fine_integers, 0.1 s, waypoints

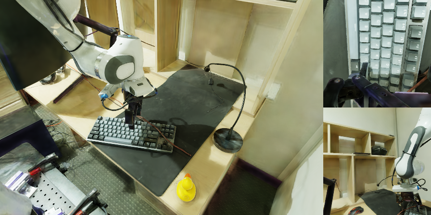R 487 -61 64, -11 -6 -99, 90 42 -12, 88. Camera 96 -467 630, 62 43 -66, 58 -82 1
48731,-6060,6426,-16456,-26014,1713,8800

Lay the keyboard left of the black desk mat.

48860,-5398,6520,-16573,-25825,1674,8800
